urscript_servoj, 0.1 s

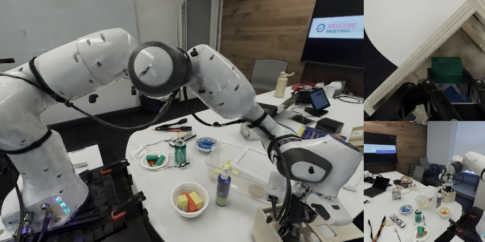R joints -18 70 -24 -67 19 118 22, 548 -392 80, -27 6 -96, 87 44 -22, 40. Camera 136 -516 652, 45 77 -46, 86 -51 -2
servoj([-0.3095, 1.2251, -0.4206, -1.1728, 0.3347, 2.0651, 0.3923])
rq_move(140)

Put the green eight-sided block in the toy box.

servoj([-0.3089, 1.2105, -0.4181, -1.1965, 0.3399, 2.0922, 0.3783])
rq_move(255)
